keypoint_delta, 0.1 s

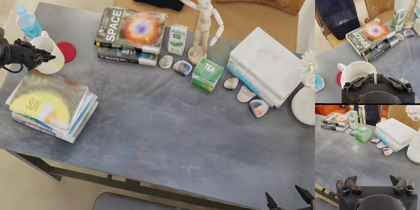R 312 869 125, -17 68 72, 98 2 21, 80. L -307 863 510, 46 79 41, 68 0 -74, 8. Camera 1077, 0 92 38, 100 0 0

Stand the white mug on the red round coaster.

R493494515495505487482506498 L495504536494500507504500495
